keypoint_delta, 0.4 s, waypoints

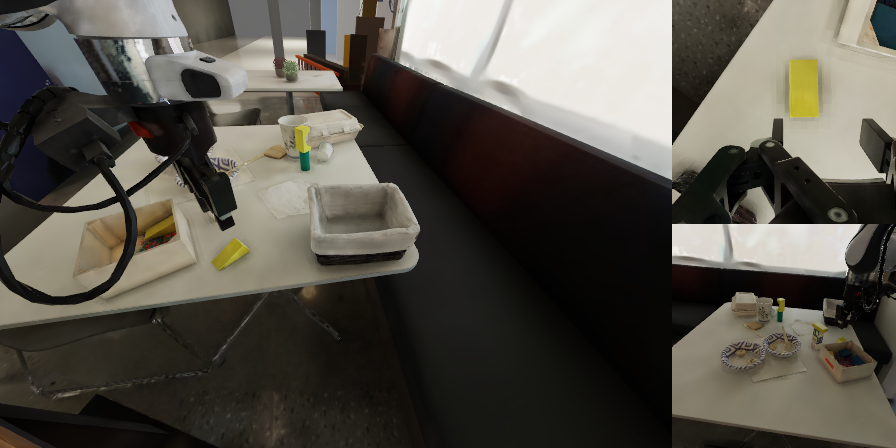R -186 235 259, 0 100 -2, -74 2 67, 60. Camera 329, 2 69 72, 100 -3 0

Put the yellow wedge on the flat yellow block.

R503579490504501504495498508
